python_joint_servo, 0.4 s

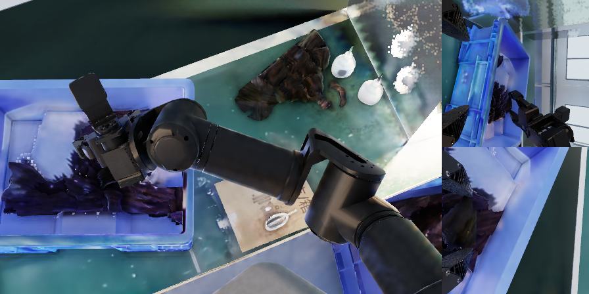R joints -52 -5 55 -74 -89 43 -65, 572 64 101, 57 9 -82, 14 -99 -1, 78. L joints 74 6 7 -148 9 -4 -5, 259 232 190, 95 -12 -29, -12 -99 3, 92. Camera 134 2 1101, 30 -12 -95, -38 -93 0
right.servo_j([-0.901, -0.084, 0.965, -1.296, -1.546, 0.745, -1.135])
right.gripper.move(0.078)
left.servo_j([1.294, 0.104, 0.120, -2.579, 0.163, -0.063, -0.085])
left.gripper.move(0.092)

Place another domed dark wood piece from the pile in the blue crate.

right.servo_j([-0.921, -0.070, 1.004, -1.223, -1.547, 0.723, -1.088])
right.gripper.move(0.091)
